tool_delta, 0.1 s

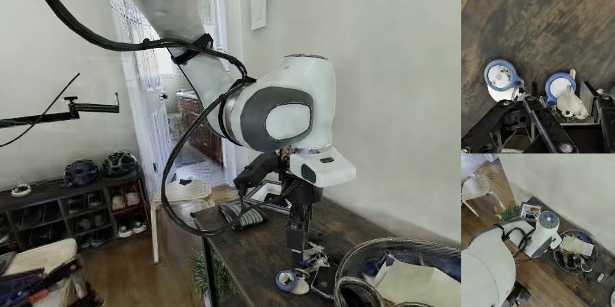R 110 338 394, -2 100 0, 44 1 90, 48. Camera 370, -2 33 95, 100 7 0

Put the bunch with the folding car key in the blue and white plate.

R498503510499499502499
